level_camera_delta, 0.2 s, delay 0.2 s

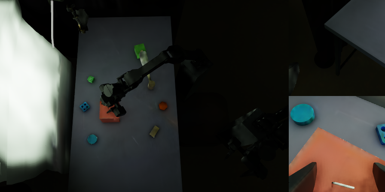R -199 1179 312, -59 72 -36, -52 1 85, 52. L 382 1027 13, -57 65 -50, -66 0 76, 86. Camera 1297, 0 95 30, 100 0 0

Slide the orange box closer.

R516512499500499500499 L500500500500500500500
